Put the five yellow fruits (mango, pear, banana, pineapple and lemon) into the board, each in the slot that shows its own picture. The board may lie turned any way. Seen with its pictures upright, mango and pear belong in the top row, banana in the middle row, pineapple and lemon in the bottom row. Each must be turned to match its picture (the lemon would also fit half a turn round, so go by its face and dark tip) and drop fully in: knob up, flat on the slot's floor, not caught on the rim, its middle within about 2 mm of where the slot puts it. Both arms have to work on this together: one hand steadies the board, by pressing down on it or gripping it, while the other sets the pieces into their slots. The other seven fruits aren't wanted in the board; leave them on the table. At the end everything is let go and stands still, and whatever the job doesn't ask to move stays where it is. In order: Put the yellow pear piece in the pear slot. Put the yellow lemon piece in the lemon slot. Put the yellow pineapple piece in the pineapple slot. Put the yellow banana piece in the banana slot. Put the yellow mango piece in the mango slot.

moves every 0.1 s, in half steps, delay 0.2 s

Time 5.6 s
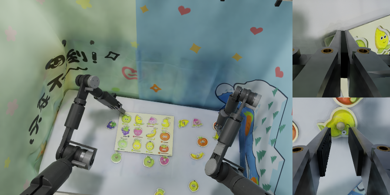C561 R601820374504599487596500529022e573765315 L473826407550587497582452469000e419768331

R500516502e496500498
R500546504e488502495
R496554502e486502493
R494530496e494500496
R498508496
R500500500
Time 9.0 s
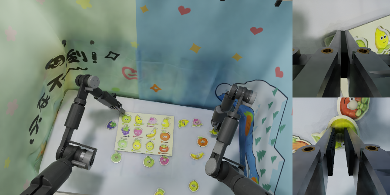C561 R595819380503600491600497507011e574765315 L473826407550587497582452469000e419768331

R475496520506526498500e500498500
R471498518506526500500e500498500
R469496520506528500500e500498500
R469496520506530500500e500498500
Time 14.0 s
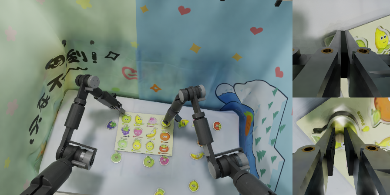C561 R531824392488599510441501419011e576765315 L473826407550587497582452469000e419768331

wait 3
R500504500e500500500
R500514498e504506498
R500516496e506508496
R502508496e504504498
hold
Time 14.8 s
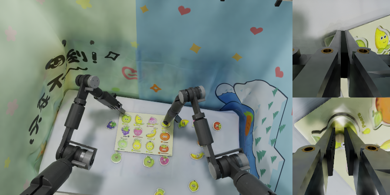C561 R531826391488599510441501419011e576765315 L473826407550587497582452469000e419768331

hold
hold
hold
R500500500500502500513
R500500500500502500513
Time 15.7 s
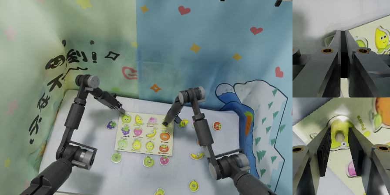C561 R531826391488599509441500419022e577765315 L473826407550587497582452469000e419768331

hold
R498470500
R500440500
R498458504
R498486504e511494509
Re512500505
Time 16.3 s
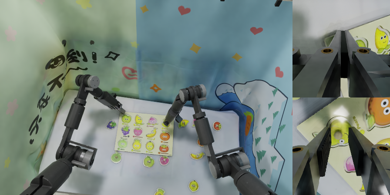C561 R532819391488599509441501419022e577764316 L473826407550587497582452469000e419768331

R506500502
hold
hold
hold
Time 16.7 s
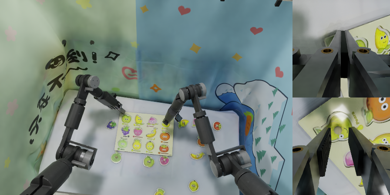C561 R531819390488599509441500419022e577764316 L473826407550587497582452469000e419768331

R505504482500492492500e498504496
R522510439498472472500e491516483
R541508391497454450500e482528467
R546496365494444438500e475534457
R542478363494446440500e475532455
R531468384497458452500e482528461
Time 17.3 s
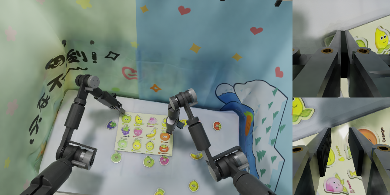C561 R541820371519598507469513406022e575768312 L473826407550587497582452469000e419768331

R518476427498474470500e488518473
R504492472499490490500e495508488
R500500494
hold
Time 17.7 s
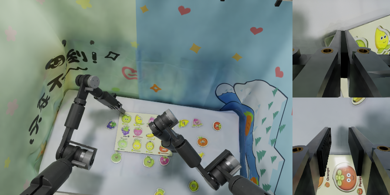C561 R546815355540591511492515401022e572772306 L473826407550587497582452469000e419768331

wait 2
R506502492500496496500e500506494
R518508471499490490500e501522476
R533516442497484482500e503542452
R543520413495478476500e504558430
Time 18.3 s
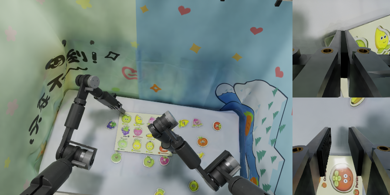C561 R547815352542590513496516401022e572775302 L473826407550587497582452469000e419768331

R545518391493476476500e507564411
R542514375489476479500e506562401
R536510372487480483500e506554399
R529506378489484489500e506544405
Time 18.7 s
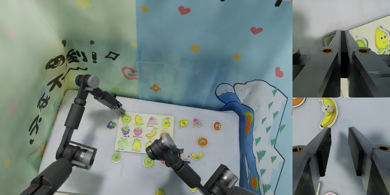C561 R557818332555582517516510402022e573785288 L473826407550587497582452469000e419768331

R522502398490488495500e505532424
R512502435492494498500e503518452
R504502474e501506480
R500502494
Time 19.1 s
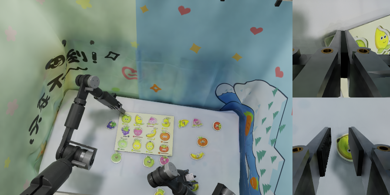C561 R562818312559579515524501403022e574792273 L473826407550587497582452469000e419768331

hold
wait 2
R502516500e505506490
R504546496e512514467
R505554490e512514463
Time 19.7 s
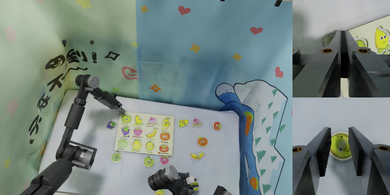C561 R562819312558579516525502403022e575794270 L473826407550587497582452469000e419768331

R505530490e507508480
R504508496
hold
hold
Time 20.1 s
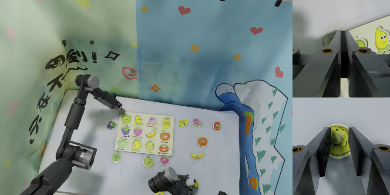C561 R563826311559579516524501403022e576795266 L473826407550587497582452469000e419768331

hold
R500500500500502500486
R500500500500502500485
R500500500500500500490
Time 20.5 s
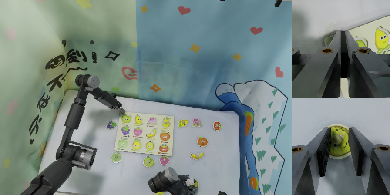C561 R563826311559579515524501403019e576795266 L473826407550587497582452469000e419768331

hold
hold
hold
R500460500
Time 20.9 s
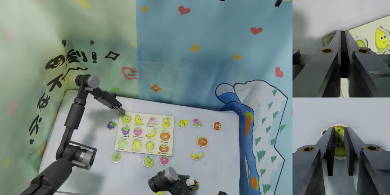C561 R563826311559579515524501403011e576795268 L473826407550587497582452469000e419768331

R500420500
R496442508
R496482508
hold
hold
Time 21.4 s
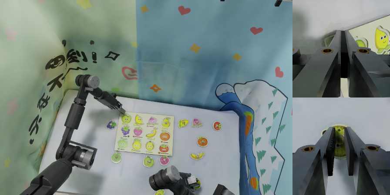C561 R563816311559579515524501403011e575792273 L473826407550587497582452469000e419768331

R497502518502498498500e499496510
R492506565502490496500e500488534
R485508619502484494500e500476564
R482508661504480494500e501460590
R481510679502480496500e504450602
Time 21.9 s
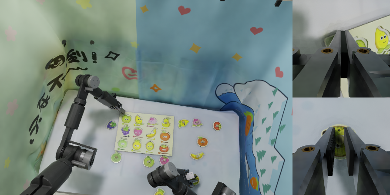C561 R561818323559578520531501405011e575790280 L473826407550587497582452469000e419768331

R481508677500482498500e502442600
R484504657498488502500e501440590
R487500621498492506500e502448572
R495496574500496504500e503466544
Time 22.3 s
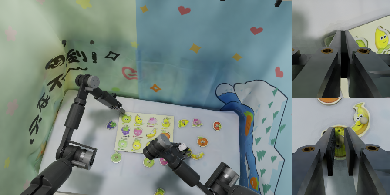C561 R556821358556578528544500410011e575780296 L473826407550587497582452469000e419768331

R500496528e501486518
R500498506
hold
hold
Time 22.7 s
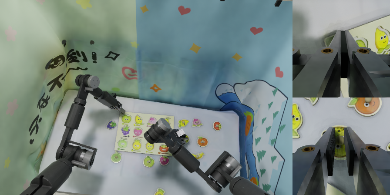C561 R555820368554579529546502411011e575775304 L473826407550587497582452469000e419768331

hold
R502512500e502502498
R502534498e506508494
R504538498e506508494
R504520498e502504496
R502506498
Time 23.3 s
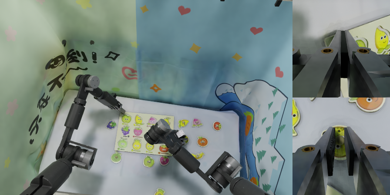C561 R555825368554579530546502411011e576775304 L473826407550587497582452469000e419768331

hold
hold
hold
R500500500498500500513
R500500500498500500513
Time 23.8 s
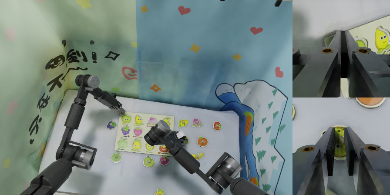C561 R555826368554579529546502411011e576776303 L473826407550587497582452469000e419768331

R500498500500500500510
hold
hold
hold
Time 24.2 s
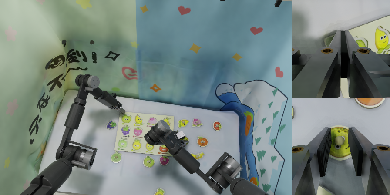C561 R555826368554579529545501411022e576776303 L473826407550587497582452469000e419768331

hold
R500470500
R500440500
R498458504
R498486504
hold
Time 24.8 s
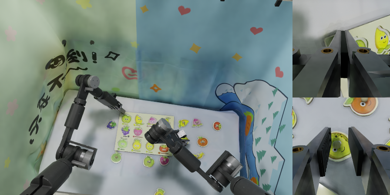C561 R556818368554579529545501411022e576774305 L473826407550587497582452469000e419768331

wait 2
R496502498496500502500e498500498
R490504495489498511500e494504494
R481506491479494523500e491510487
R477506491476492534500e489514483
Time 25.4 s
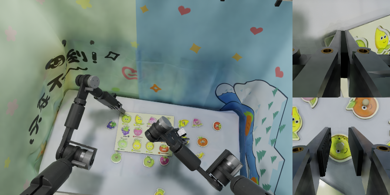C561 R555818367552581526546499411022e575774305 L473826407550587497582452469000e419768331

R484506493474494538500e489514481
R494504496476494540500e487514481
R504504502482494539500e489516481
R514504503488498535500e493514482
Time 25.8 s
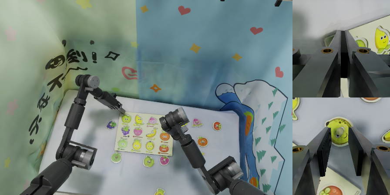C561 R551819366527595513554496416022e573777302 L473826407550587497582452469000e419768331

R518504501492500527500e493510486
R514504501495500514500e496506492
R506502500e498502496
hold
